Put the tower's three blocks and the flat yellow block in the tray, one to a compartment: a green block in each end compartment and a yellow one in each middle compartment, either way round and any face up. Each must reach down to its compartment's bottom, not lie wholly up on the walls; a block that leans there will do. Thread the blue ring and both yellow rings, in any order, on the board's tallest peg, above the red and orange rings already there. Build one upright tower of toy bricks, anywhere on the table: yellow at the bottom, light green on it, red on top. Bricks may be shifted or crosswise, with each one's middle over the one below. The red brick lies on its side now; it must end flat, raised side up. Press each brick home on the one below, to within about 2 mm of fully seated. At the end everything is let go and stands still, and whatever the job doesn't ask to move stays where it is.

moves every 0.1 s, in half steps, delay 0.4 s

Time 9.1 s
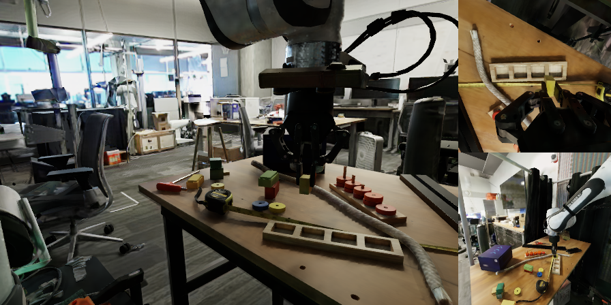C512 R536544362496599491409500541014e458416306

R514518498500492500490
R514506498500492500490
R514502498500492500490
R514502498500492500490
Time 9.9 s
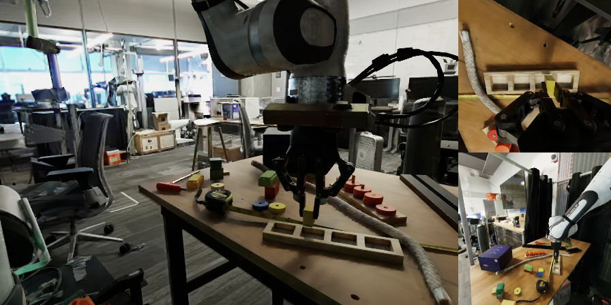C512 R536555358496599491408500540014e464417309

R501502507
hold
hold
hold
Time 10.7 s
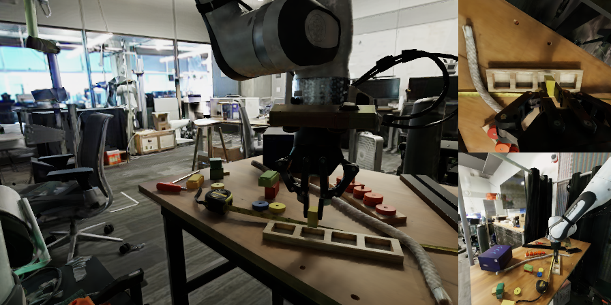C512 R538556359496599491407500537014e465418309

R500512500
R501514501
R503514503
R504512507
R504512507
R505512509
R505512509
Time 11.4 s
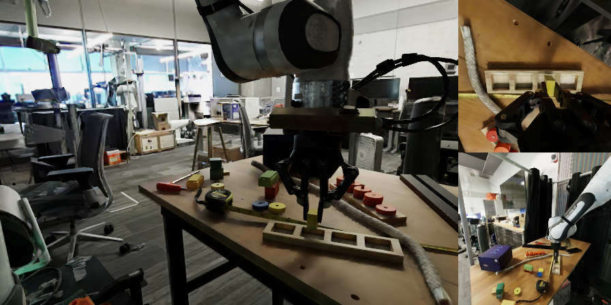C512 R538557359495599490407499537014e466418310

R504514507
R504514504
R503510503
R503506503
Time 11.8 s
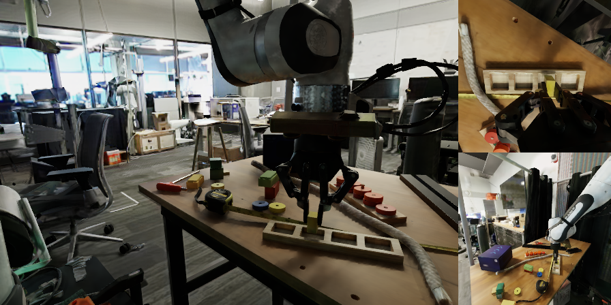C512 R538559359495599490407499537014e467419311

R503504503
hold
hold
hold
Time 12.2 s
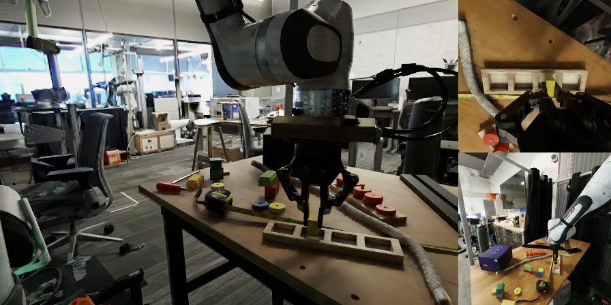C512 R538560359495599490407499537014e468419311

hold
hold
hold
hold
hold
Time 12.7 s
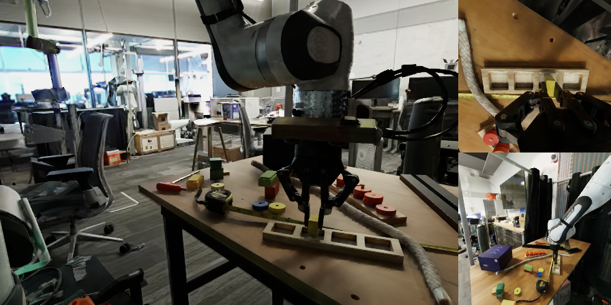C512 R538560360496599491407499537014e468419312

R497504500
R497510497
R497510497
R497508497
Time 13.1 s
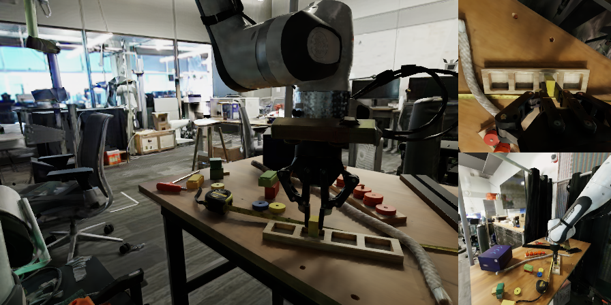C512 R539561360496599491407500538014e468419312

R497504497500498500515
R497502497500498500515
R497500497500498500515
R497500497500498500508
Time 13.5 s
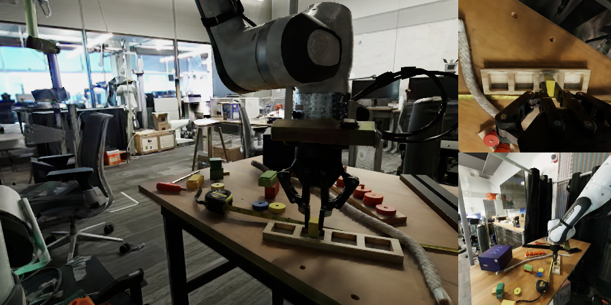C512 R539561360496599491407500538014e469420312

R497500497
R497500497
R497500497
hold
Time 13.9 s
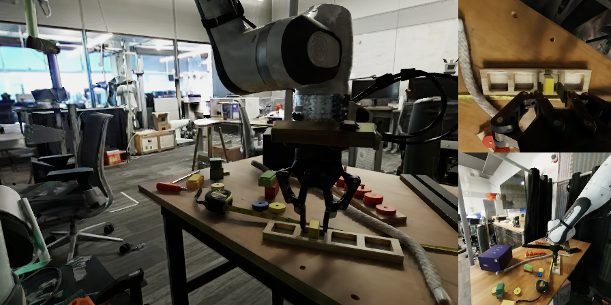C512 R539562360496599490407500537029e469420312

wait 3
R499466501
R497436503
R492414518501472499526
R486402532503446500526
R477420550506424500524
R471440564504414502515
R466466570505410503508
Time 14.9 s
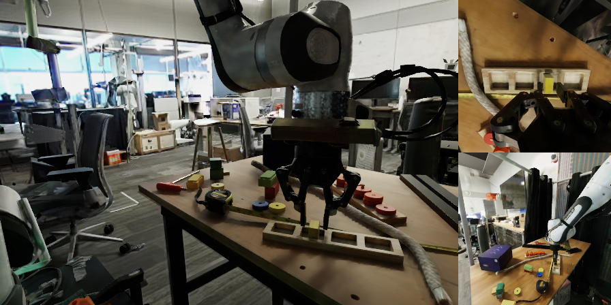C512 R539559360497600491407500536030e467419311

R466480573504408504500
R469488579505408506500
R471492585507408507500
R476498584508408509500
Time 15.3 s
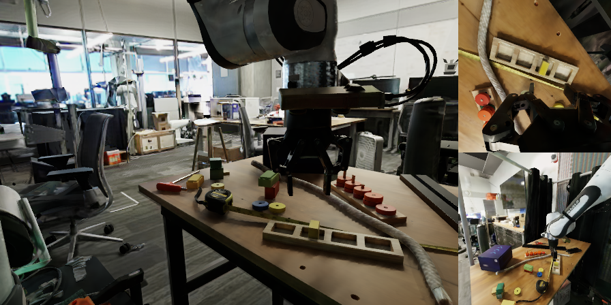C512 R537549367502600494400502500055e461417308

R480506582507408510500
R483526580505430509500
R483542580504452507500
R488562567504474507500
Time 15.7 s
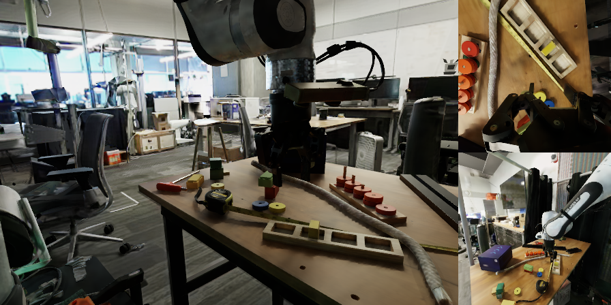C512 R532547377504600496412502453055e459417310

R493576555503486506500
R499560538503494506500
R504538529
R507516523
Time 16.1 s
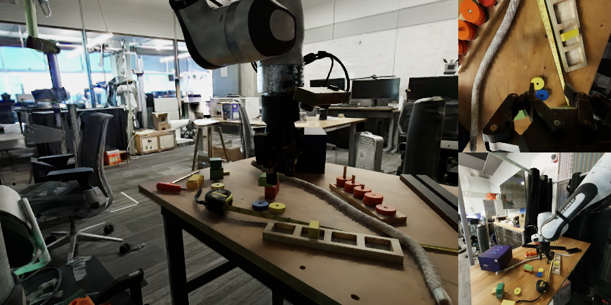C512 R528550386503600499433501426055e462418313

R507502520
R506498519
R505500517
R502502514
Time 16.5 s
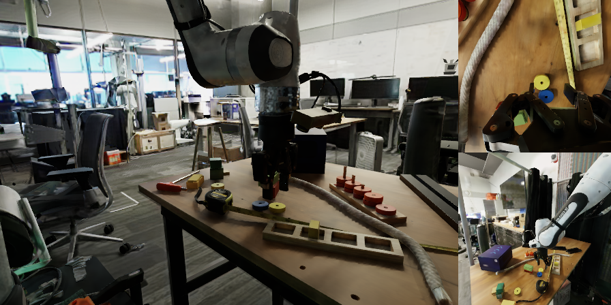C512 R527558389501600499436500423055e467421318

R500504508
R498504504
hold
hold
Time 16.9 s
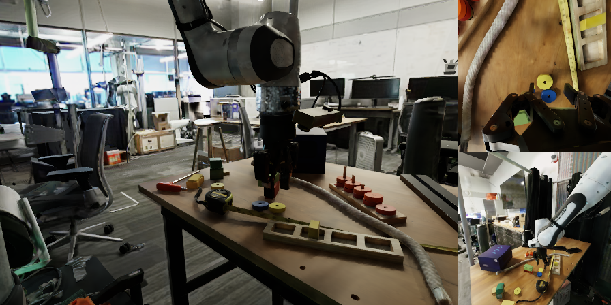C512 R528558391501600500436501423055e467421319

R499498496
R499496496
R499496496
R497496497
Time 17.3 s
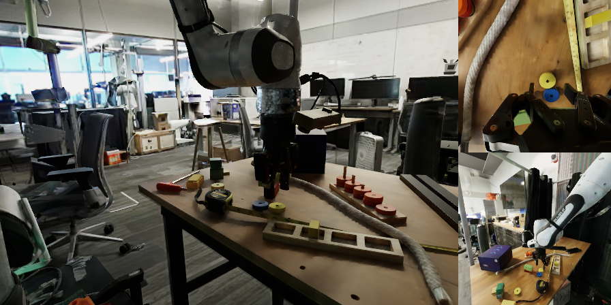C512 R528559392501600500436501423055e468422320

R499498499
hold
hold
hold
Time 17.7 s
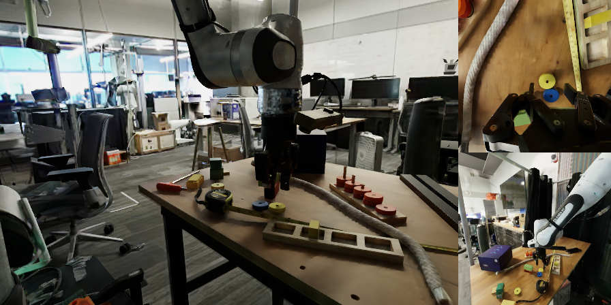C512 R528559392500600500436500423055e469422320

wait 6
R499510499
R499520499
R500528497
R500528497
R500532497
R503534500
R504536502
R504538502
R506538500
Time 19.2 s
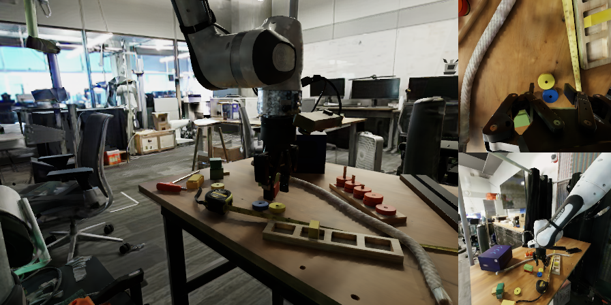C512 R527560391499600500436499423055e469422320

R507534502
R507528502
R508522500
R508518500
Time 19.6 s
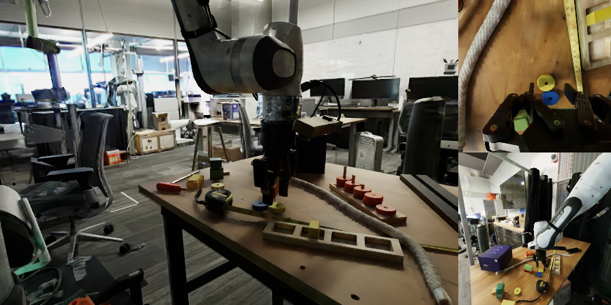C512 R527562391498600499436498423055e470423321

R508516500
R507514499
R504512496
R503506497499500499460
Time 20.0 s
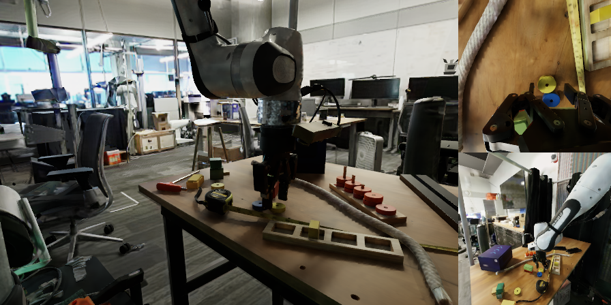C512 R527564391498600500436498423055e471424322

R501502499499502499460
R500498500499502499460
R499496501500502500460
R499498501500502500464
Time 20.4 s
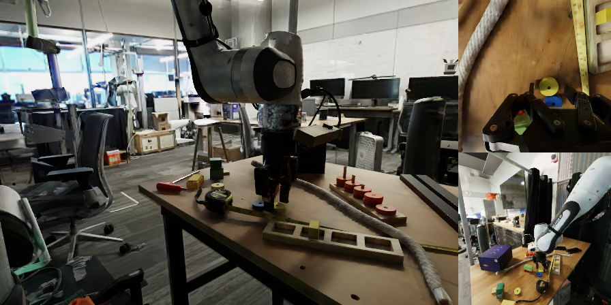C512 R528566391499600500437500423054e472424322

R499498501500502500464
R499498501500500500464
hold
hold
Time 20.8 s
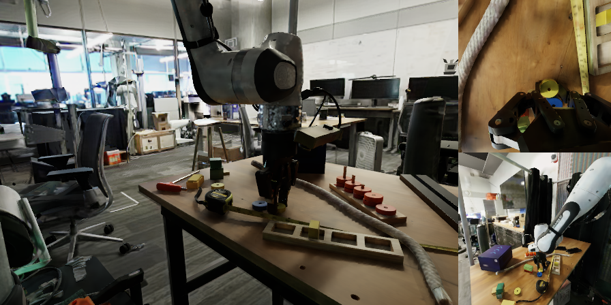C512 R528566391500600500437500423036e473424323

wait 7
R500470500
R503442500
R521404511503502497490
R537374520504504496490
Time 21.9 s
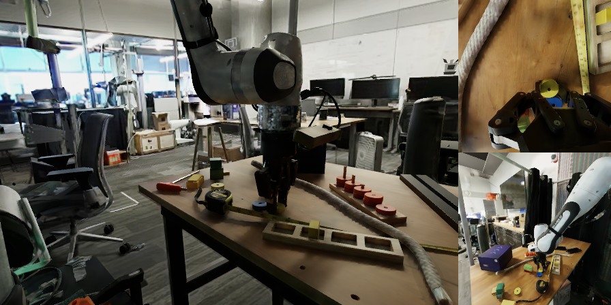C512 R528566391500600500436500423036e472424322

R569374538507504496490
R592388552507506496490
R617430564509506498490
R633468574509506498490
R644502580507504499490
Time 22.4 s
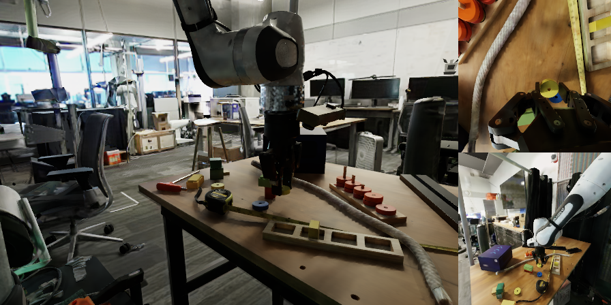C512 R532554394504600502436504423036e469422319

R653522586507504499490
R646534584504502499490
R639538580504500499490
R604552559
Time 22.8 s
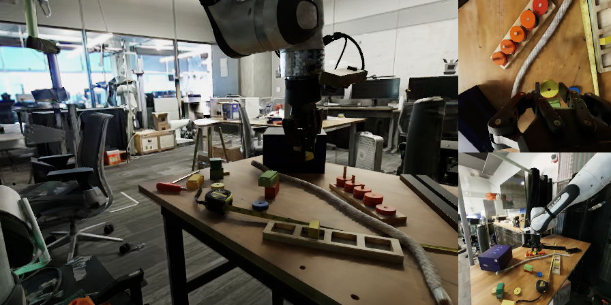C512 R547540403510599508433512426036e470422320

R576564542
R547554522
R530536513
R521518508
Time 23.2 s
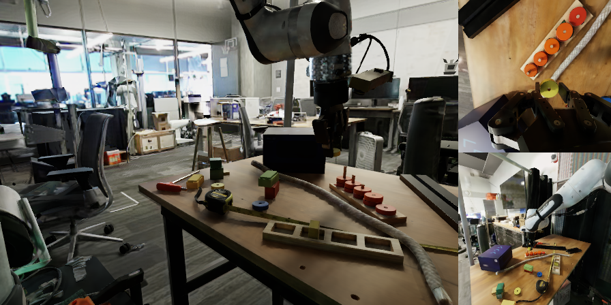C512 R566542414513598511432517429036e481431328

R517508504
R513506499
R510508499
R509508498
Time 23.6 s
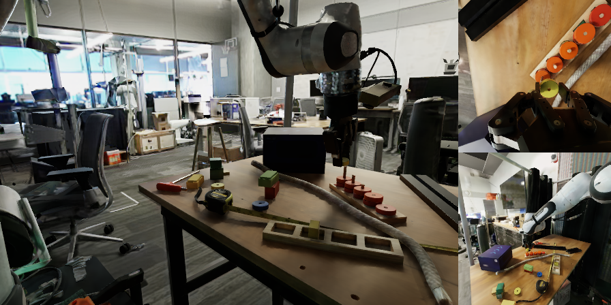C512 R572548417513599511431517429036e487438332

R506508500
R501506501
R497502503
R496498504
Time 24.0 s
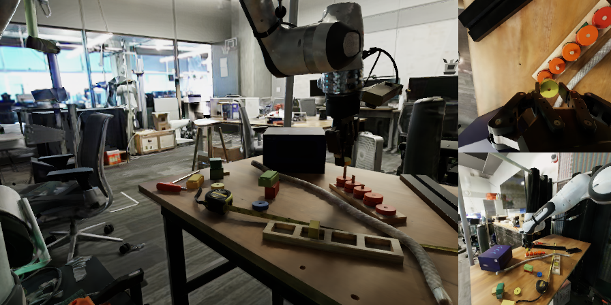C512 R573548418513599511432517429036e488438333

R496496501
R497496500
hold
hold
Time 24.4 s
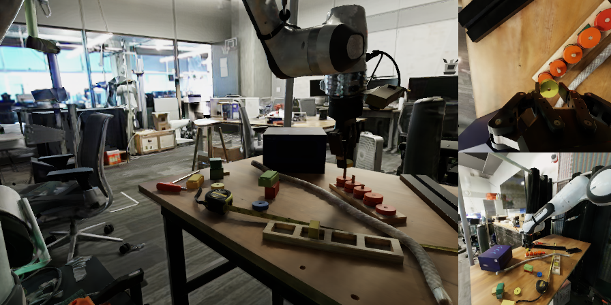C512 R574549418512599511433516428036e489440333

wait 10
R499500499
R500502500
R500504500
R501506501
R503508503
R503510503
R504512504
R505514506
R505516506
R507518507
R508518509
R509520510
R509520510
R511520512
R512516513
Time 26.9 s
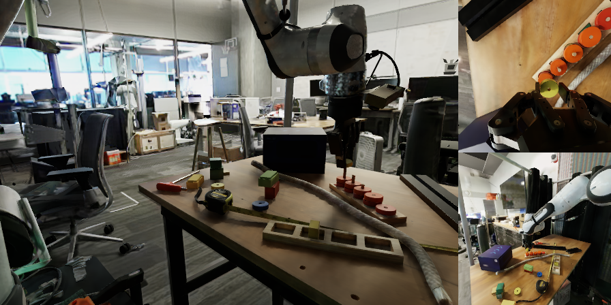C512 R574549418511599511433516428036e489440333

R512514513
R512512513
R512512513
R512512513
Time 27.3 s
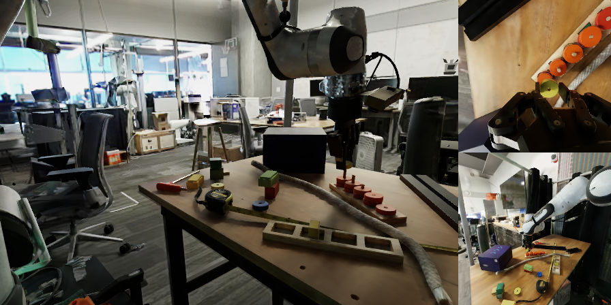C512 R574550418511599511433515428036e490440333

R509510513
R505510509
R503510506
R500508503
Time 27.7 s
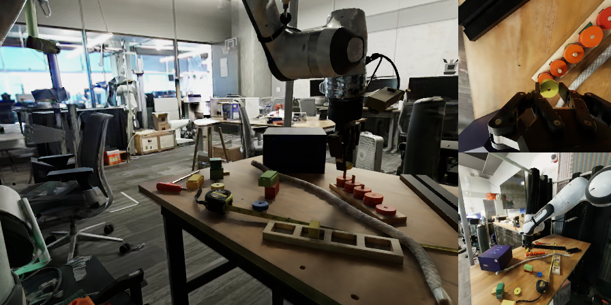C512 R574551418511599511433516428036e490441333

hold
R500492503
R500488500
R499490499
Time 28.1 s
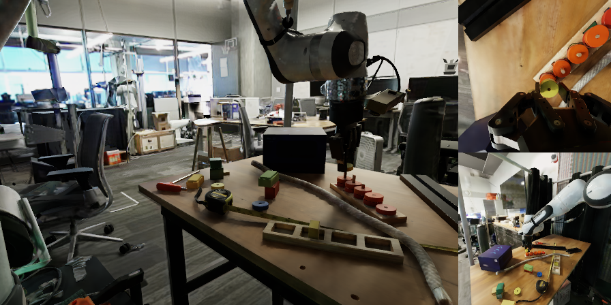C512 R575553419511599511433516428036e491442334

R497492497
R496494496
R497494494
R497494494
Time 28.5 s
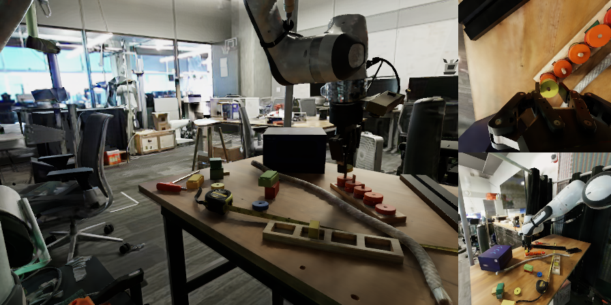C512 R576553420511599511433516428036e491443335

R497496494
R496498493
R496500493
R496502493
R496502493
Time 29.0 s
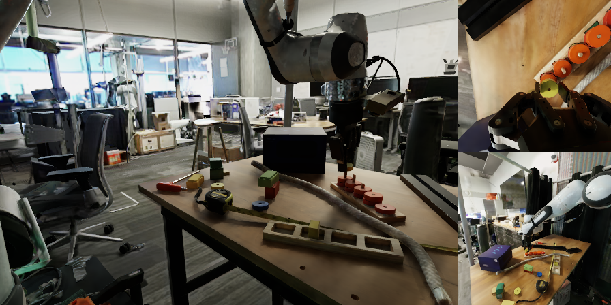C512 R576552420512599512433517428036e491443334

R496502496
R496502496
hold
hold
hold
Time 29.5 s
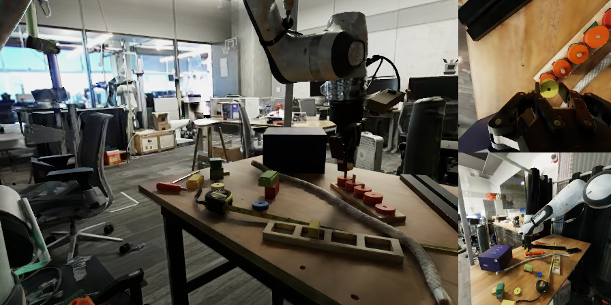C512 R576552420512599512432516428036e491442334

hold
hold
R501508501499500501490
R500514500496500504490
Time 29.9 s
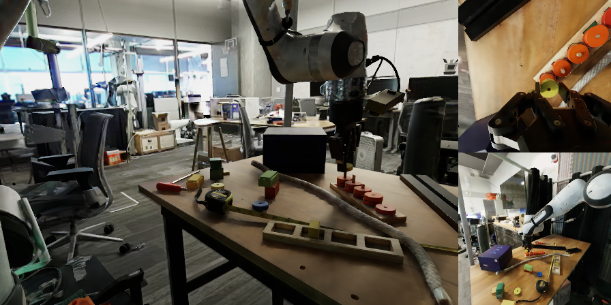C512 R575552419511599511432516428036e491442334

R500522500494500505490
R500530500494500508490
R503534503492500510490
R505538506492500510490
R511530509494500508490
R512522511496500504490
R512514513
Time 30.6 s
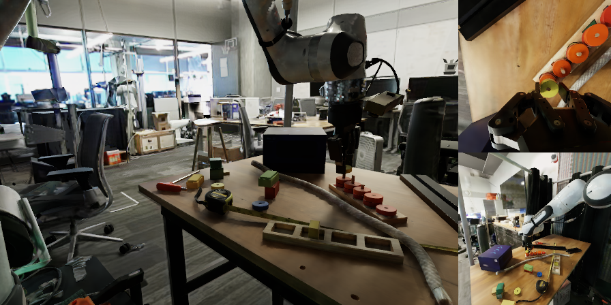C512 R574554418510599509432513428036e491442334

R512510513
R512508513
R512508513
R514506512500500503516
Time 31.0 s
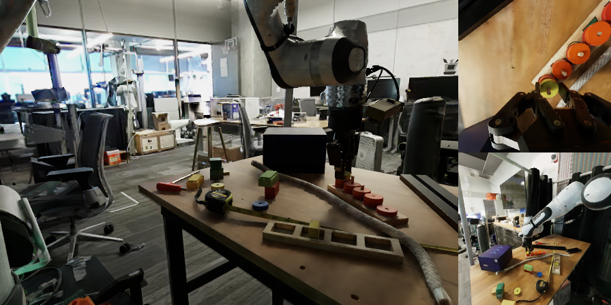C512 R573557417507600507432510427036e492444335

R512504511501500501516
R509500510501500501516
R505500506500500500511
R500468503
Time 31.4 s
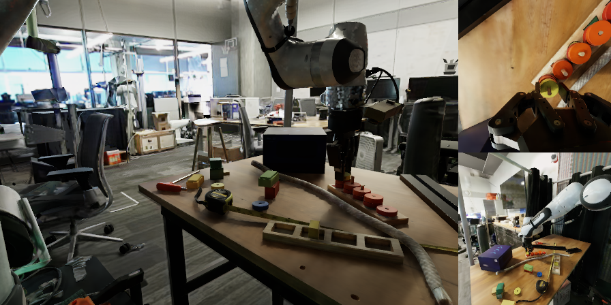C512 R573558417506600506432509427036e492445336

R497436500
R478406506500514500500
R456384510501528501500
R425404516500552503500
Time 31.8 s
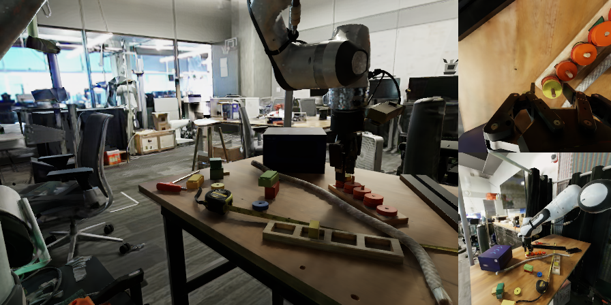C512 R575558419506600506432508427052e494447337

R406434518500570503500
R386466519498582504500
R373490517498588504500
R365496514500590506500
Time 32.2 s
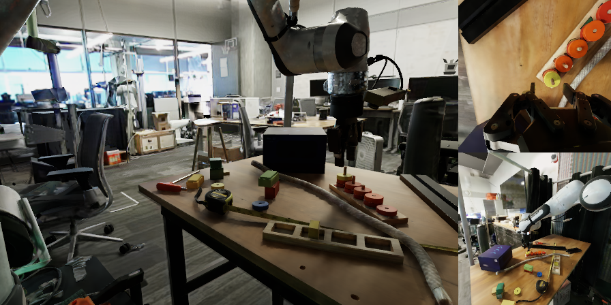C512 R574548421507600505426508434052e491444337

R363494512500592506500
R365490511503594506500
R366488510503594506500
R366488510504594504500
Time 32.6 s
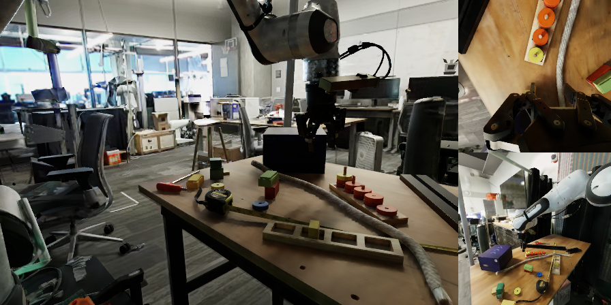C512 R560542429507600501406507468052e484440339

R368488508504594504500
R368490508504594504500
R368490508504594504500
R369492510504594504500
